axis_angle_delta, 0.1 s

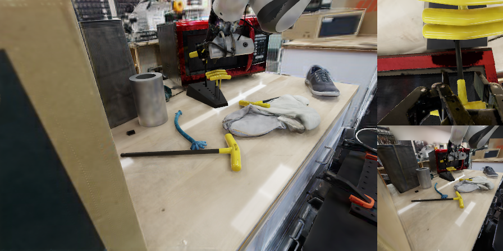R 679 1 152, 59 -35 -73, 51 86 0, 37. Camera 197 570 292, 65 -58 -49, -70 -71 -7

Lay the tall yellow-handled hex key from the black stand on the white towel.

position: 1.7 -0.3 -1.9; rotation: 0.82 0.16 -0.55 0.6; gripper: 3.7
